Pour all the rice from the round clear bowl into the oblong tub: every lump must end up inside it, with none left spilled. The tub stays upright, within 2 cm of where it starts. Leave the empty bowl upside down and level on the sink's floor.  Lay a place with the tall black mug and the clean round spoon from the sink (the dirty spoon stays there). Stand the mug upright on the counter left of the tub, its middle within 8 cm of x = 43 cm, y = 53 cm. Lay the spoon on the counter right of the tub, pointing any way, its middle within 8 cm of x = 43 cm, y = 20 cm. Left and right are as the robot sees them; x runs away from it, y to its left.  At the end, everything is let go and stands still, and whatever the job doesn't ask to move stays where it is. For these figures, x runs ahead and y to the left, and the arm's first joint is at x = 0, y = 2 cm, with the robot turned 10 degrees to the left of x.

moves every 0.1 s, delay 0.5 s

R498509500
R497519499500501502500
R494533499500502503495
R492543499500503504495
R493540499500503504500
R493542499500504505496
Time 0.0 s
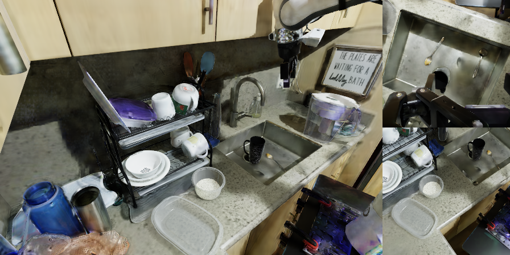C531 R601563433528596500442517420084e641488328

R492543499500504506500
R491546499500505506500
R493536499500504505500
R493537499500504505495
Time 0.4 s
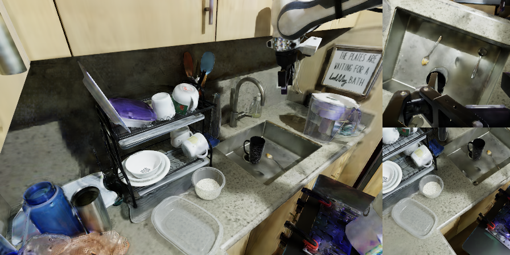C531 R600572432527596500442516420079e640488329

R492539499500504505495
R491544499500505506500
R494536499500504504500
R494537500500504504500
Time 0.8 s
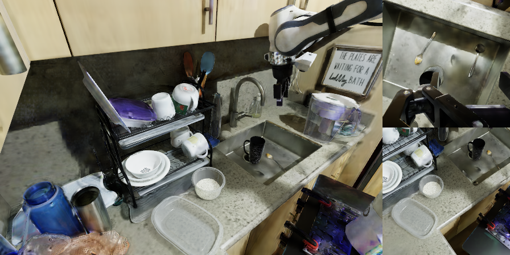C531 R598585432523597499440513421075e639488331

R493539500500504505500
R491544500500505506500
R494536500500504505500
R494537500500504504492
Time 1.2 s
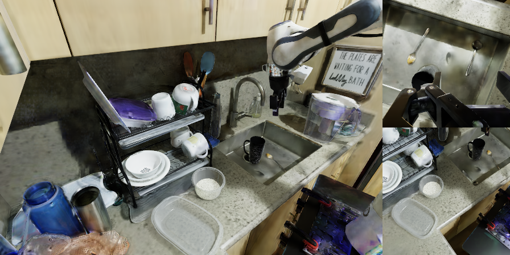C531 R596596431520598498438511423070e637488334

R493539501501505504492
R492544501501505505493
R494536500500504504500
R494538500500504504495
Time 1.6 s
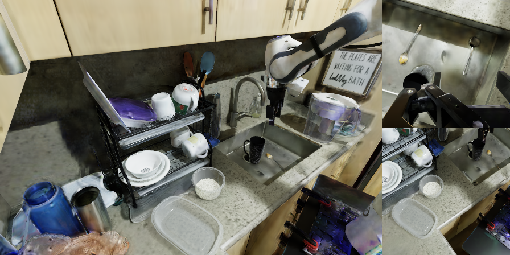C531 R594608431516599497436508424070e634489338

R493539501500504505495
R492544502500504505500
R494536502500503504500
R494538502500503504500
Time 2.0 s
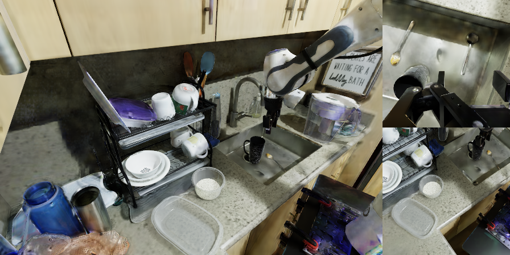C531 R592619430513599496434506425062e630490343

R493540502500502505500
R492545501500502505500
R493536501500502504500
R493538501500502504492
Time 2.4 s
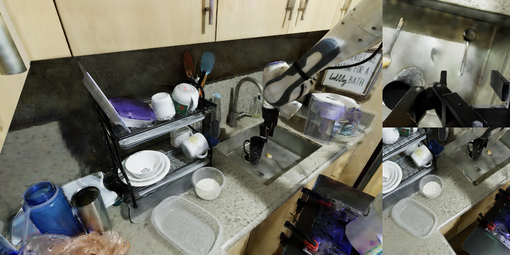C531 R590631429510599496431503428056e625492348

R492540502500502505492
R491545502500502505493
R494536503500502504500
R494539504500502504500
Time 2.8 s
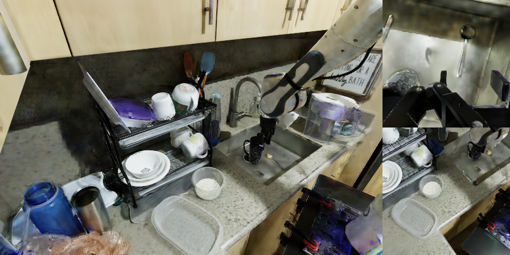C531 R588642429506600495429501430056e620496355

R491540505500502505500
R489544506500502505500
R491537507500502504500
R492536507500502504491
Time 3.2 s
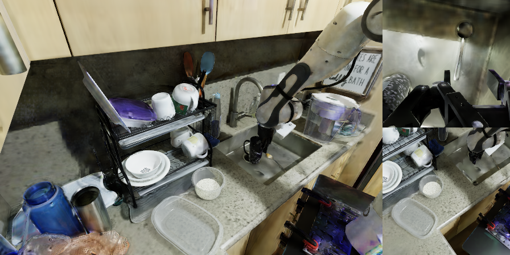C531 R587654428503600494427498431048e615501362

R492532508500501504491
R492529508500501504493
R492526508501501504500
R493521507501501504500
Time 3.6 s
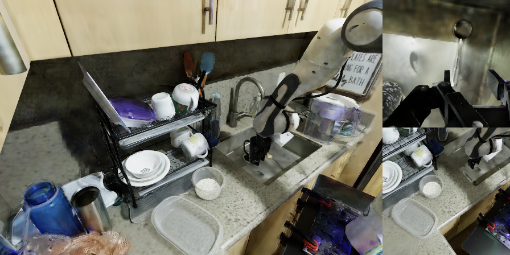C531 R585665427500600494426496433048e611507369

R493518507501501503500
R494514507500501503500
R494512507501501503500
R494511507501501503500
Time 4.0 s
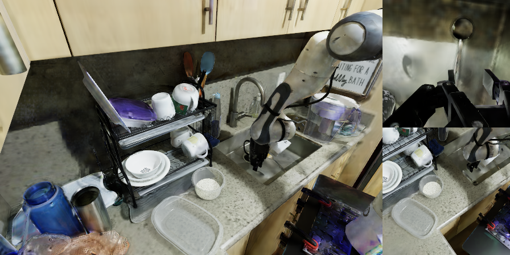C531 R584674427498600493425494434039e609513375

R495511506501501503500
R495512506
R495509506
R496506506
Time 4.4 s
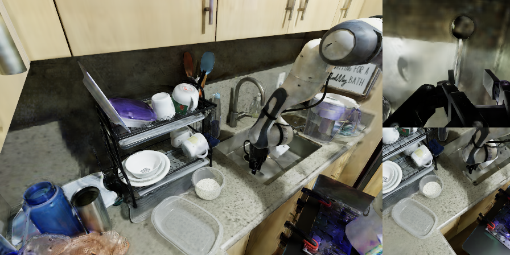C531 R583679427497600493425493435039e609517379

R496503506
R496501506
R497501506
R497501506
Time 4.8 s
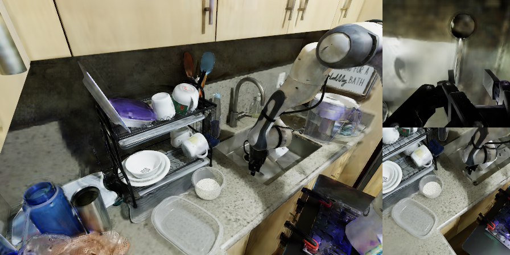C531 R583682427496600493424492435039e608519381

R498501505
R499501503
R499501502
hold
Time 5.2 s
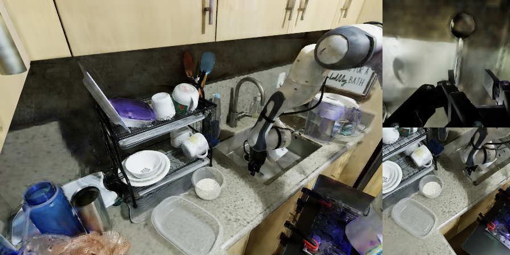C531 R582683427495600493424492435039e608520381

hold
hold
hold
hold
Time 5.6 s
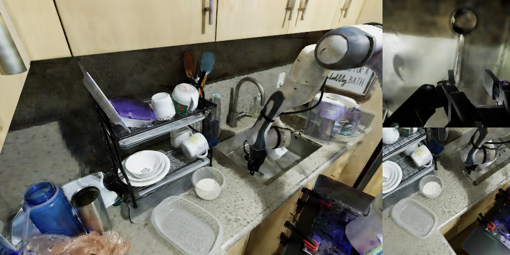C531 R582683428494600494424491435039e609520382

R499508501
R498517502500501500500
R497529503
R496538504500502500500
R495543505
R495544506500503500500
R495536505
R496528504
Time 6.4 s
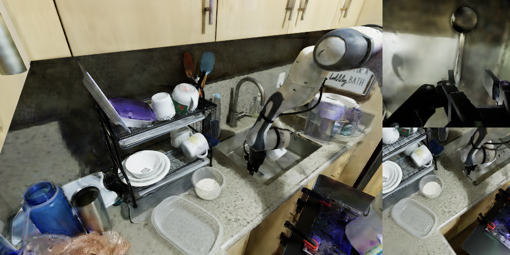C531 R581685428494600494424491435039e608522384

R496517504500501500491
R497508504500501500492
R498503503500501500488
R499500502
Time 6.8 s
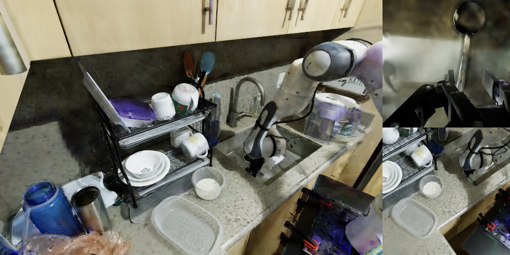C531 R581696429494600494423492436039e606531388

R499500501500501500491
hold
hold
hold
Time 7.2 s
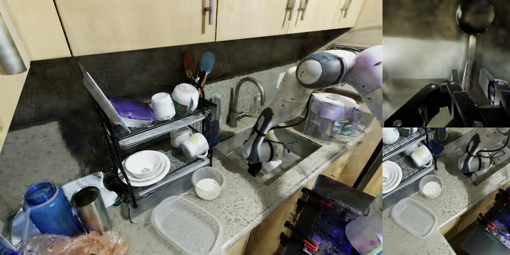C531 R580702429494600494423492437030e605537391

R500501499499501500479
R500501499499500500479
R500501499499500500481
R500501499499500500489
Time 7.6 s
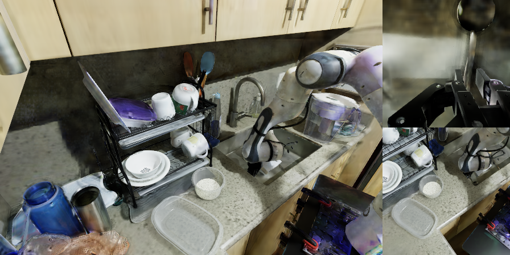C531 R580702430494600495423492437021e605537391

R500501499499500500489
R500501499500500500489
R500501499
R500501499
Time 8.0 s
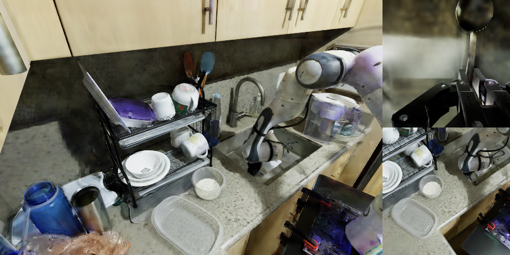C531 R580702430494600494422492438011e605537391

R500501499
R500501499
R501494500
R501487500
R502476501
R503466501
R504456501
R507450499
R509451497
R511455495
R511466493
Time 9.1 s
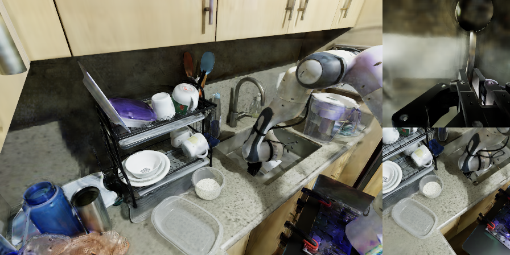C531 R579701430493600495422491438011e605536391

R510476492
R509483492
R508487493
R507489495
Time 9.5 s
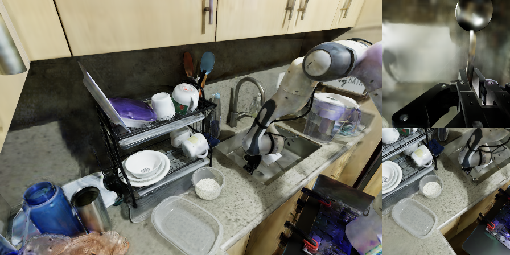C531 R578692432492600495422491438011e607529388

R504491498
R501494499
R499498500
R498501500
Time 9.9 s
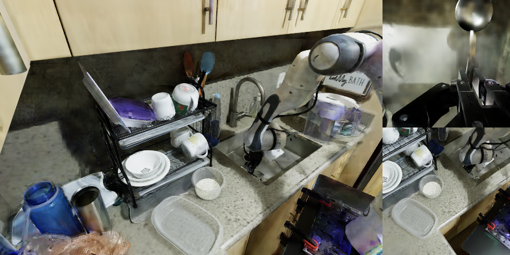C531 R580687432492600494422491438011e608525385

R498503501
R499503501
R500503502
R500503502
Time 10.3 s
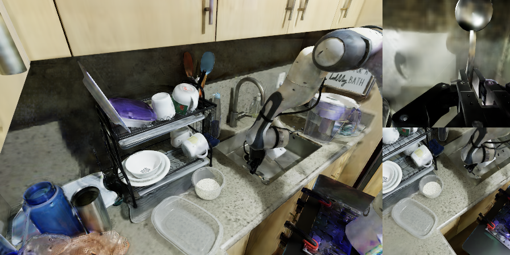C531 R581684431493600494422491438011e609522384

R500503502
R499503501
R499503501
R499503501
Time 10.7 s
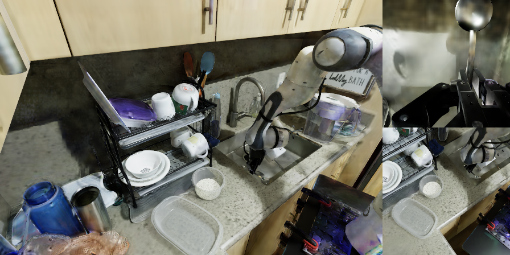C531 R581684430494600494422492438011e609521382

R499493500
R500482499
R500465495
R501448491500499500490
R497436479499497500490
R493429469499495500490
R487438460500494500490
R484450455500493500490
R483462454500492500490
R482473454500493499490
R479480455500494500490
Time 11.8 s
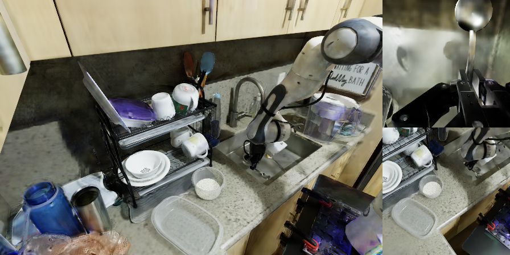C531 R580674430493600494423491437011e610515377

R477483455500495500490
R482487465500496500490
R482489466
R480490465
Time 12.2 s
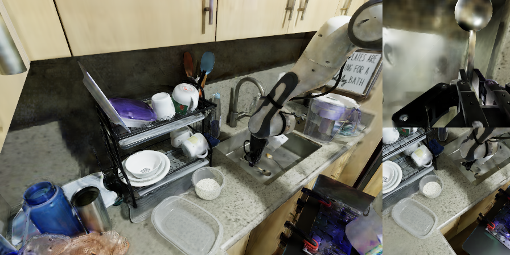C531 R573661419494600493428491431011e612504365

R476491462
R480492468
R478494468
R478497469
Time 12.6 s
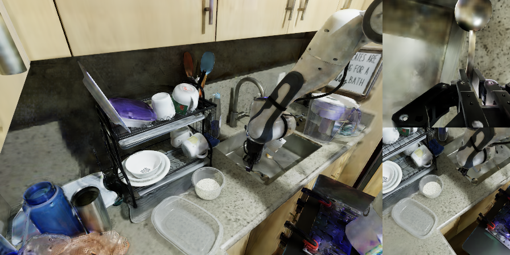C531 R566658408495600492431491428011e610501359

R477499469503499502490
R481499475503499502490
R484502479503499502490
R487504484
